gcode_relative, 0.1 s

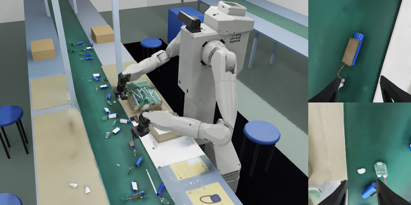R 505 -366 69, 17 -26 -95, 98 11 14, 39. L 510 142 82, 19 -31 -93, -96 -27 -11, 55. Camera 895 1496 1310, -28 -77 -56, -94 34 0

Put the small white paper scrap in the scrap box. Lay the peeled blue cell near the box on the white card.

T1 G91 G1 X2.8 Y-4.9 Z-4.0 A-1.5 B1.3 C1.3 S35.1
T2 G91 G1 X2.6 Y-2.8 Z-3.3 A1.2 B0.9 C-2.1 S54.4
